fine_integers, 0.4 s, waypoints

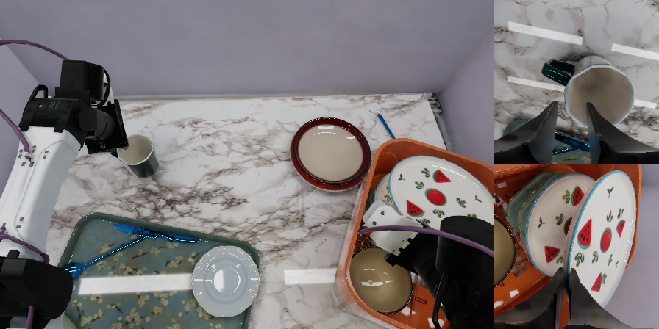R 302 -309 216, 74 -6 -67, 57 -47 67, 7. L 538 291 143, 49 11 -86, 24 -97 1, 31. Camera 159 -2 772, 45 -1 -89, -1 -100 0
30238,-30876,21595,21750,12667,9174,655,53750,29089,14259,-29603,-3663,-7996,3105

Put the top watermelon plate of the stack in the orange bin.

31330,-30586,19952,22020,13119,9752,0,53747,29087,14238,-29602,-3657,-8002,3012
